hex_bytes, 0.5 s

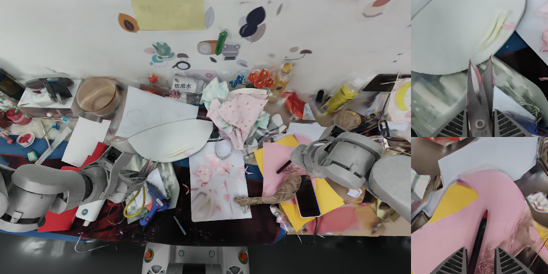R 326 649 189, 20 94 27, 80 0 -59, 29. L -206 636 124, 18 95 26, 85 -1 -52, 26. Camera 743, 1 92 39, 100 -1 0

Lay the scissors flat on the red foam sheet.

800800800800800800BE76A1511788841853732FFF
